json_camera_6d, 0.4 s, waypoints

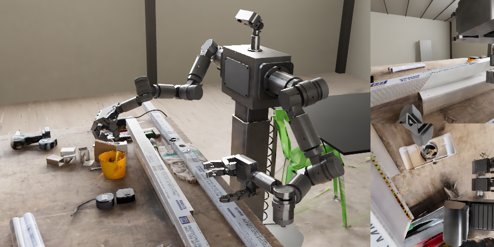R -372 59 2117, 25 91 33, 70 6 -71, 81, tips -60 -48 147, -83 -140 146, -60 -160 143, -6 -90 64. L 115 216 1540, -88 45 -18, -44 -58 68, 129, tips -62 47 147, -95 192 126, -74 219 119, -11 105 32. Camera 861, 0 -94 -34
{"right": {"position": [-0.372, 0.059, 2.117], "rotation": [0.668, -0.407, 0.623, 0.701, 0.061, -0.711], "gripper": 0.081, "thumb": [-0.060, -0.048, 0.147], "index": [-0.083, -0.140, 0.146], "middle": [-0.060, -0.160, 0.143], "ring": [-0.006, -0.090, 0.064]}, "left": {"position": [0.115, 0.216, 1.540], "rotation": [-0.199, -0.676, -0.710, -0.441, -0.585, 0.681], "gripper": 0.129, "thumb": [-0.062, 0.047, 0.147], "index": [-0.095, 0.192, 0.126], "middle": [-0.074, 0.219, 0.119], "ring": [-0.011, 0.105, 0.032]}}

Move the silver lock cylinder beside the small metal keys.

{"right": {"position": [-0.353, 0.057, 2.102], "rotation": [0.691, -0.419, 0.589, 0.665, 0.050, -0.745], "gripper": 0.083, "thumb": [-0.060, -0.048, 0.147], "index": [-0.083, -0.140, 0.145], "middle": [-0.059, -0.159, 0.143], "ring": [-0.006, -0.090, 0.064]}, "left": {"position": [0.115, 0.216, 1.540], "rotation": [-0.200, -0.676, -0.709, -0.439, -0.585, 0.682], "gripper": 0.129, "thumb": [-0.062, 0.047, 0.147], "index": [-0.095, 0.192, 0.126], "middle": [-0.074, 0.219, 0.119], "ring": [-0.011, 0.105, 0.032]}}
